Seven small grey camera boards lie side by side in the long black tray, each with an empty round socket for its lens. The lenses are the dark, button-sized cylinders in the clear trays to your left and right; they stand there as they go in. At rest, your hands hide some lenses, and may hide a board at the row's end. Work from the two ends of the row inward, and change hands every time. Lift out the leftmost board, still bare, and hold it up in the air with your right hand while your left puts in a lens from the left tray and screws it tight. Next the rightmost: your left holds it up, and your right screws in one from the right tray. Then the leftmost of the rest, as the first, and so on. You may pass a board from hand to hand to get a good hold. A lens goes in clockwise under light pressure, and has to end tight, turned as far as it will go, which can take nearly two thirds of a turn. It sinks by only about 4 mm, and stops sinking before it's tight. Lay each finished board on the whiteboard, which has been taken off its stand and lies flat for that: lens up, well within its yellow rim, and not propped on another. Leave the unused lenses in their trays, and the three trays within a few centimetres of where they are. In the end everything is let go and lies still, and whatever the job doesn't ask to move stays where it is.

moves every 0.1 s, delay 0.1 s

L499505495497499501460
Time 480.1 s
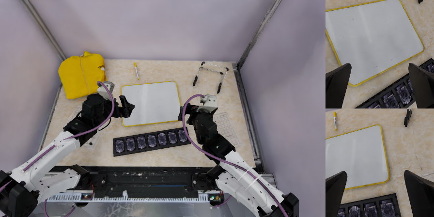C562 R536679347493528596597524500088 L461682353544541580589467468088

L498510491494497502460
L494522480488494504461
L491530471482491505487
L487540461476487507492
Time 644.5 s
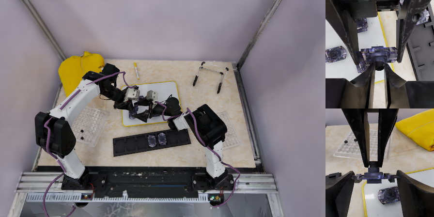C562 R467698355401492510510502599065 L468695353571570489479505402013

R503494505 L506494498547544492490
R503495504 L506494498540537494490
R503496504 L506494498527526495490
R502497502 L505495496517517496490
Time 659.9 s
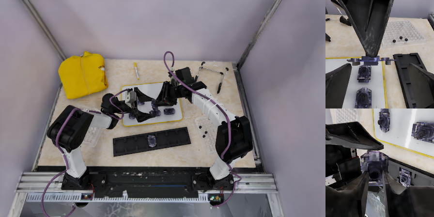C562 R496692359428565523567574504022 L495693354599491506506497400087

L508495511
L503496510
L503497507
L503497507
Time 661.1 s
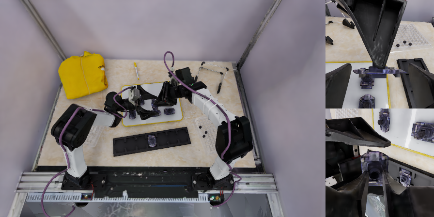C562 R496692359428565523567574504022 L498692357599489508507496400081

L500499500501500500460
L500499500501499500460
L500499500501500500460
L500499501501499500460
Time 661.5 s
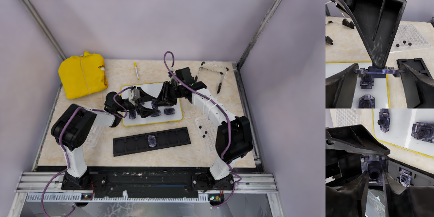C562 R496692359428565523568574504022 L498692357599489508507496400064

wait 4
R500499500500500500525
R500499500500500500525
R500499500500500500523
hold
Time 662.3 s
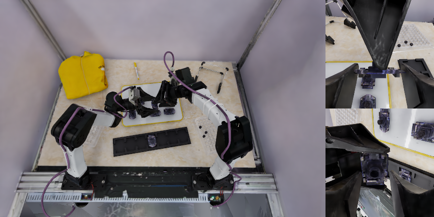C562 R496692359428565523568574504045 L498692358599489509509497400064

L500499497
L500499497
L500499497
L500499497
L500499497
R503497501 L500499497
R505494501 L500499497
R510489502 L499499497
R515483503 L499499498
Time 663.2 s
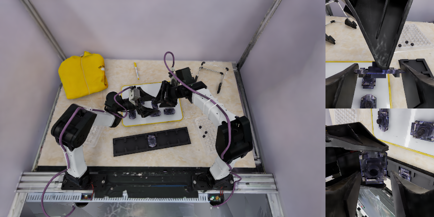C562 R497692359428566523568573503046 L498692358599489509509497400064

R518478503502499501500 L499499498
R519474502503497501500
R524481495506489497500
R528489489508482494500
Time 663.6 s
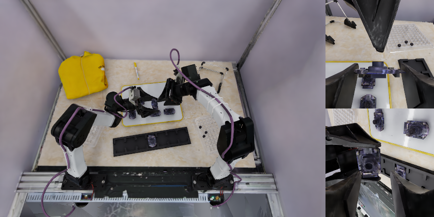C562 R503689361429567523569572503046 L498692358599489509509497400064

R536504481511472488479
R541516475513464484479
R549528469515455479485
R555538466516449475500
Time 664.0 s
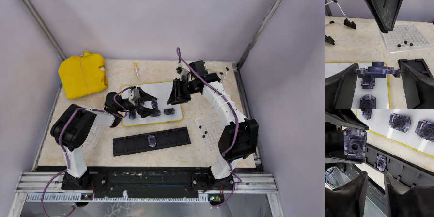C562 R514688357433572517574562528026 L498692357599489509508497400064

R563547463518444470500
R570551461519441467500
R574553458519439466500
R578548458521439466500
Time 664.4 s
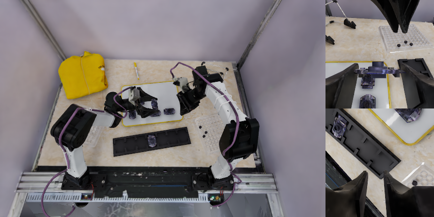C562 R531700347450587501561535571025 L498692357599489509508497400064

R574540465523440468500
R569537473523442470500
R556536484521448473500
R547537492519454475500
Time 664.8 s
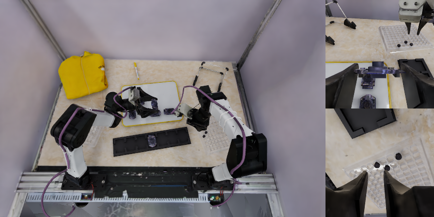C562 R551713333478597498519506598025 L498692357599489509508497400064

R531532500515464480500
R519527505512472484500
R506518511509483490500
R498513511505490493500
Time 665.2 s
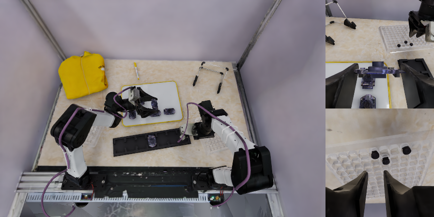C562 R560722329494600506485493599025 L498692357599489509508497400065

R496508508503495496500
R497508503500497497500
R500509499498499497500
R501509496497499497500
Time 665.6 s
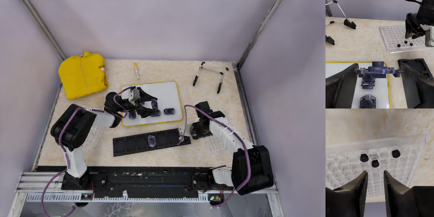C562 R559723333496599513479487597025 L498692357599489509508497400065

R501509494496499497500
R502509494496500497500
R502509493496500497500
R502508494496500498500
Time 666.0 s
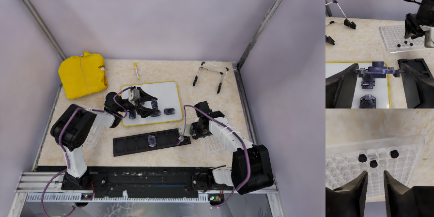C562 R558723333497599513478487597025 L498692357599489509508497400065

R501505495497500499500
R501502498
hold
hold
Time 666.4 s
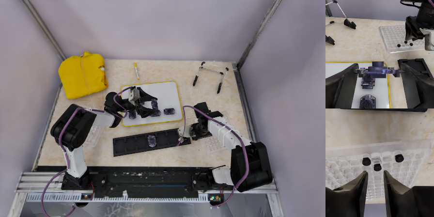C562 R559725332498599510477490597025 L498692357599489509508497400065

hold
R501503497498500499500
R501506496497500499500
R502511494494500498500
R502514493492500498500
R502514494493500498500
R502511495494500499500
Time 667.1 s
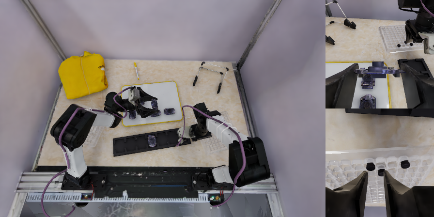C562 R559729330499600503477496597025 L498692357599489509508497400065

R501505498
hold
hold
hold
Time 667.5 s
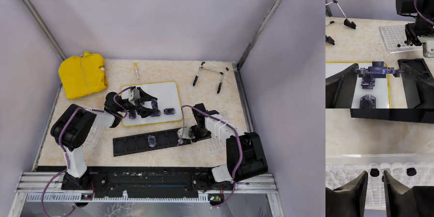C562 R559731329500600500477500597025 L498692357599489509508497400065

R501499502
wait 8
R500499501501500500475
R500499501501500500475
R500499501501500500486
R500499500500500500488
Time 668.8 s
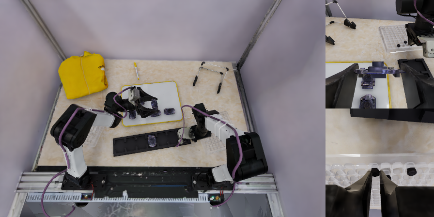C562 R559731330501600500476500597013 L498692357599489509508497400065

R500499500500500500488
R500499500500500500488
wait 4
R499496502502501500490
R499493502503501501490
R499486504506501501490
R498480506509500502490
R497475507511500503490
R496473506511499504490
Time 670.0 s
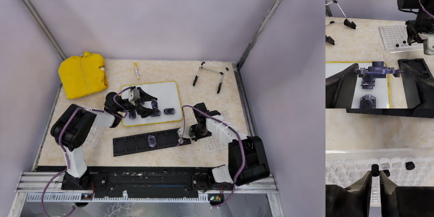C562 R559727331499600506477494597013 L498692357599489509508497400065

R486470508508496507490
R477468510506492510490
R461463516504486516490
R449461517502481520490
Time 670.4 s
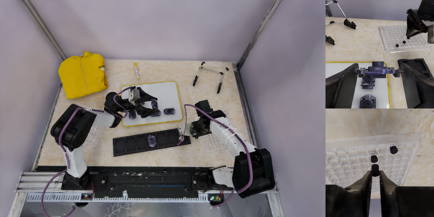C562 R557718335494599516475483595013 L498692357599489509508497400065

R436456519501476525490
R429455519499473527490
R425457519497470529490
R422456517497469530490
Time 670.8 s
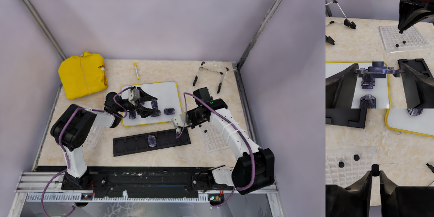C562 R541703346470594519461470587013 L498692357599489509508497400065

R423457515497469530490
R424456513497469530490
R430463509497471527490
R435469505498473525490
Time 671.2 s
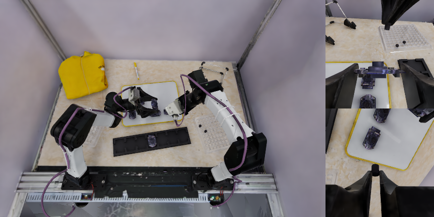C562 R521689356444583510448456574013 L498692357599489509508497400065

R446483496498477520490
R454491492499481516490
R464500489500486511490
R470504490501489508490
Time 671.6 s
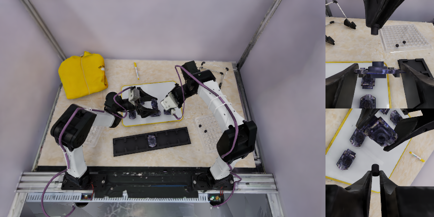C562 R508684359432573499442447562013 L498692357599489509508497400065

R475505493502491507490
R478509493501493506490
R483510493499495505490
R486508493498496504490
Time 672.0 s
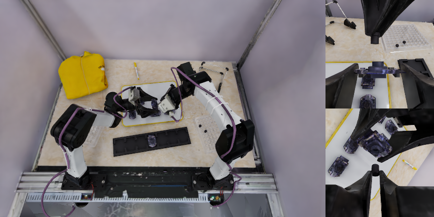C562 R503684359430571497440443556013 L498692357599489509508497400065

R488505494498496504490
R490504494497497504490
R490505493497497504490
R490505493497497504490
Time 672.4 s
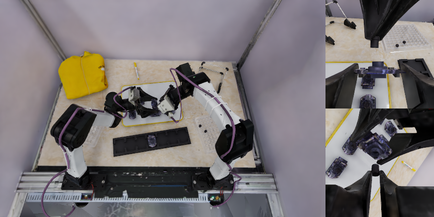C562 R502685359430571497440442555013 L498692357599489509508497400065

R491505493497497503490
R493504495497498502490
R496502498
hold
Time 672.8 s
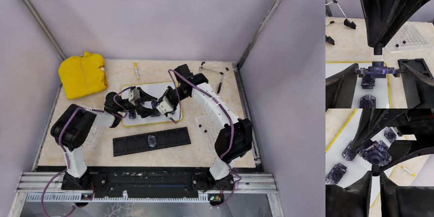C562 R500686357428569494440442555013 L498692357599489509508497400065

hold
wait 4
R499502500
R498504500
R496505500
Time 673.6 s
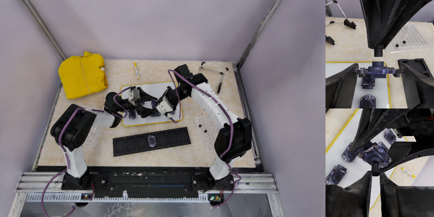C562 R499686357427569493440442555013 L498692357599489509508497400065

R494507500
R494506500
R495506500
R495505500
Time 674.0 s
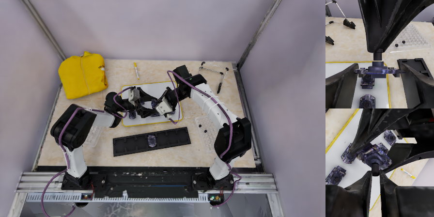C562 R498687357427568493440442554013 L498692357599489508508497400065

R496503500
R498502501
R498502501
R498502501
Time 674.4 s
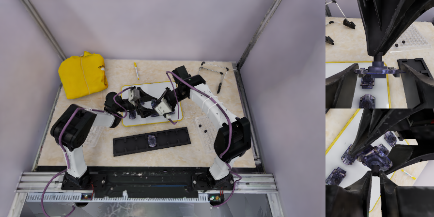C562 R498688357427568493440442555013 L498692357599489508508497400065

R498502501
hold
hold
hold
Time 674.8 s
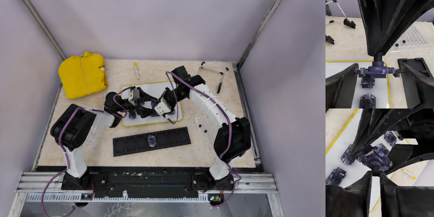C562 R498688357428569494440442555013 L497692357599490508508497400065

hold
hold
R500500500496504500490
R499500500492508499490
R499500501483515498490
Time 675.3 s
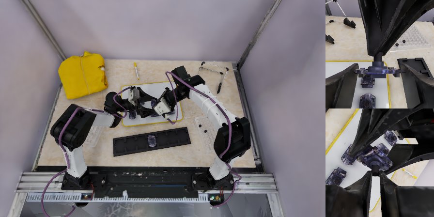C562 R497688357428569494441443557013 L497692357599490509508497400065

R498499501477520498490
R498499502467528497490 L501498500
R497498502460534496490 L502498500
R497499502453541495490 L502497499
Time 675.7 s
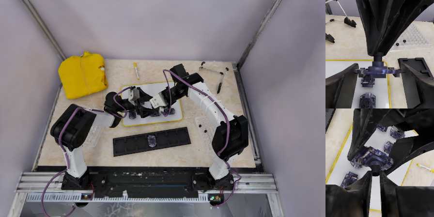C562 R497689358428569494453458578013 L497693358599490510509496401065

R498499502448545494490 L502498499
R499499501446548494490 L502498498
R499499501444549494490 L502498498
R500500501443550495490 L502497498
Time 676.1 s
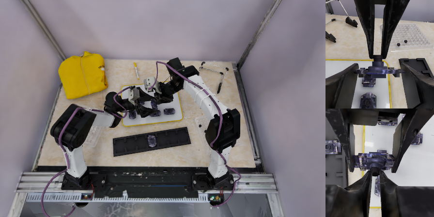C562 R496689359429570492490502600013 L497693358599490511510496401065

R500500501443551495490 L502497498
R500500501442551495490 L502497498
R500501502442551495490 L501496499
R500501502442551495490 L501496501
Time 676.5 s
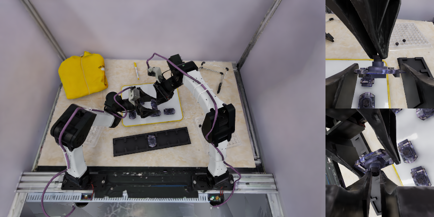C562 R497690359428569490537550579013 L497693357599490509509495400065

R500502503443551495490 L501496501
R500502504443551495490 L501496502
R500503504442551495490 L500496503
R500503503441552495490 L500497503
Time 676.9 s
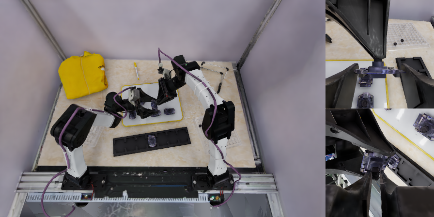C562 R497691359427567489564574521013 L497693357599490508507495400065

R500503503441552494490 L500496503
R501502502442552493490 L500496503
R501498501443552492490 L500493503503499498490
R501497500444551492490 L500492503503499498490
